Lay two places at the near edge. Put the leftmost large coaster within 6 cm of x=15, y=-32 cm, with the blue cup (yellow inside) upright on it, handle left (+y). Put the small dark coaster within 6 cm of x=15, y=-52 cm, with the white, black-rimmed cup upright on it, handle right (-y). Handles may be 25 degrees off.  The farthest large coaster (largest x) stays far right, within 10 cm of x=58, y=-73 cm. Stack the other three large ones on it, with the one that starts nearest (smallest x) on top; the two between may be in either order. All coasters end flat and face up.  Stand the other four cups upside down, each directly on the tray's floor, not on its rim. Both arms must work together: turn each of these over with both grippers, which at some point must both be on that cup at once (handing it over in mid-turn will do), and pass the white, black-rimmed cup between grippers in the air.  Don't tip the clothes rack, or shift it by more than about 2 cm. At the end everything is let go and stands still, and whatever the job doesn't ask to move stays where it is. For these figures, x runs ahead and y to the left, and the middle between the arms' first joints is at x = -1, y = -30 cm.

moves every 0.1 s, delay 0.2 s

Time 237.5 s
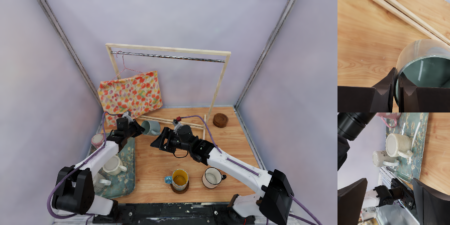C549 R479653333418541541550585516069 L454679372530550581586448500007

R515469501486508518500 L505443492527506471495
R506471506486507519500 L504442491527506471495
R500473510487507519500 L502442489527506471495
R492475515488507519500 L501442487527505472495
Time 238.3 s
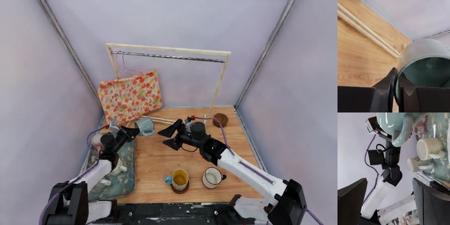C549 R488640338418528549524596485069 L451666363543506590554418480007

R482479511501502507500 L500465492516503488495
R482478508503501507500 L498472492513502490495
R483479506503501506500 L497475494512501491495
R485480506504501506500 L497477495511501492495
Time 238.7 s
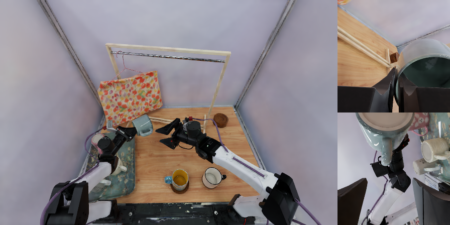C549 R485643341418529550519595476069 L451658361545490589543415469007

R485479506504501506500 L498479495511501492495
R485480506504501506500 L497481495510500493495
R486480505504500505500 L497484496509500493495
R489480504504500505500 L497488498507500495495
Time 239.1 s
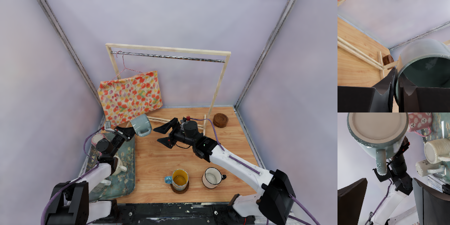C549 R481643343419528551517595475069 L451654360545482588538415463007

R491479503504500505500 L497490499506499496495
R493480502504500505500 L498492500505499496495
R493480501504500504500 L498493501505499497495
R493481501504499504500 L497493501505499497495
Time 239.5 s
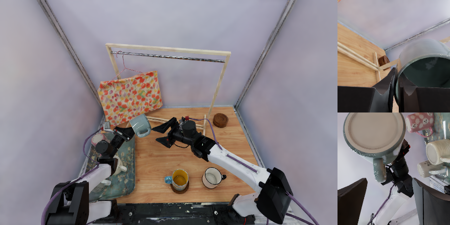C549 R480643343419528551516595474069 L451652359546479586535415460007

R493481501504499504500 L498494501505499497495
R494483501504499503500 L498496501504499498495
R496490500503500502500 L498495501503499499495
R498496500 L498494501503499499495
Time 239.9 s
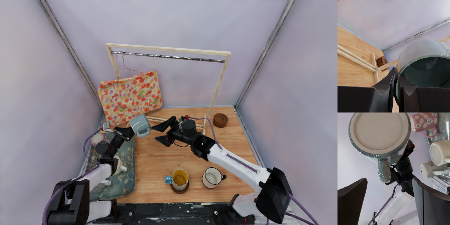C549 R479640344418526551515596475069 L451652358546476586534415459007

L498495501
R500502501 L498497501
R501502501 L498500502
L498501502
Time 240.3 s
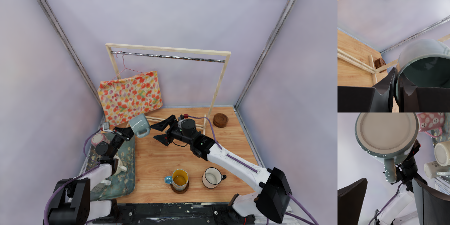C549 R478637344417522552512597478069 L451651358545473585533416456007

L499502502
L500502502
L500502501
hold
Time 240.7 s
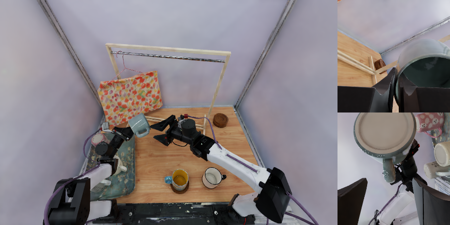C549 R478637344417523552513597478069 L451650358545473585533417456007

hold
hold
R491503500503500499500
R482504500506501497500
R473506501508501496500
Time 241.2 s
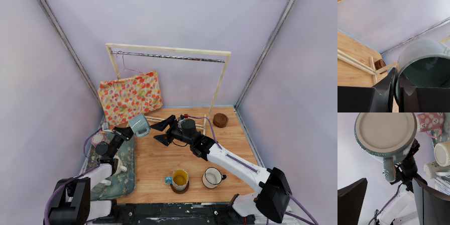C549 R478637344418523552513597478069 L450651359544473585533416456007

R471504502509500496500
R475500505509501497500
R484495506508502499500
R487494506507501499500
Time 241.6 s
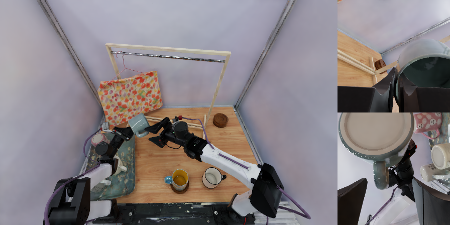C549 R470641343418524552516597481069 L450651359544473585533416456007

R489494504506501500500
R488495504505500500500
R488497503504500500500
R488497502503499499500
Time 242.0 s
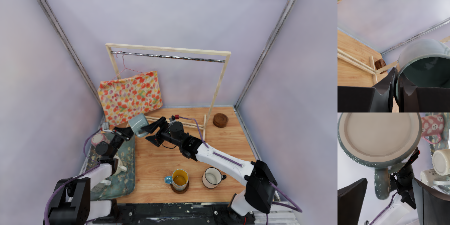C549 R466641345419522554516597484069 L450651359544473586533416457007

R489497502503500499500
R490496502503500500500
R493498500503500499500
R496498500503499499500
